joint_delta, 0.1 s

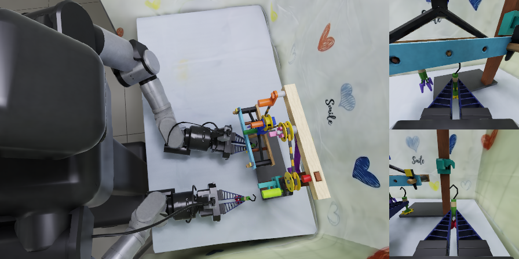R joints 0 -30 48 -92 96 50 30, 409 -188 107, 100 1 0, 1 -100 4, 13. L joints -34 16 -73 -69 -73 57 -31, 477 -9 92, 97 -25 -5, -24 -97 2, 13. Camera 254 -169 970, 3 27 -96, 99 -12 0

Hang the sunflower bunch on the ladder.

R500500500500500500500487 L503508502475510502520487
